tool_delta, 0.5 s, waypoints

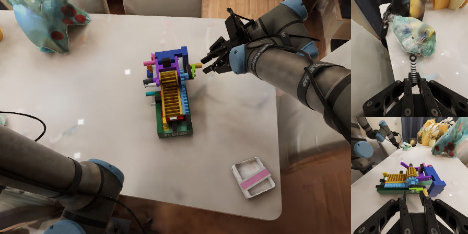R 56 603 518, -81 58 -8, -10 0 100, 40. L -719 702 257, -48 83 29, 49 -2 87, 18. Camera 758, -7 88 46, 100 8 0

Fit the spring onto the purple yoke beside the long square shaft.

R500500500500500500499 L476609368466462484483
